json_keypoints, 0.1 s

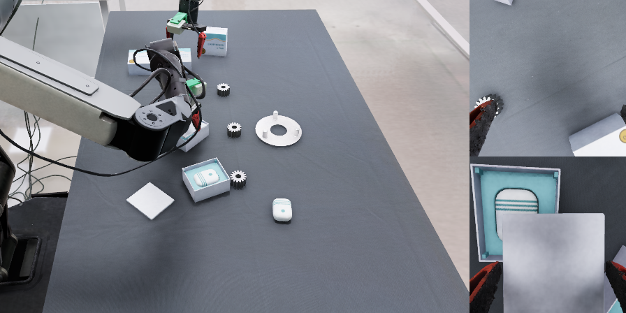R 380 -71 98, 19 11 -97, 71 -70 6, 77. L 397 209 151, -17 -29 -94, -85 52 0, 99. Camera 369 -921 820, 12 70 -71, 99 -14 4
{"right": {"points": [356.7, -84.4, 214.5, 345.3, -37.0, 94.7, 414.4, -104.7, 100.5]}, "left": {"points": [417.7, 244.0, 263.4, 346.1, 240.0, 150.4, 447.5, 178.3, 150.7]}}

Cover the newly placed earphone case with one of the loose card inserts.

{"right": {"points": [357.1, -71.6, 207.0, 350.3, -26.4, 87.2, 412.8, -91.2, 93.2]}, "left": {"points": [417.5, 243.9, 263.6, 345.4, 240.3, 150.5, 447.8, 178.0, 150.8]}}
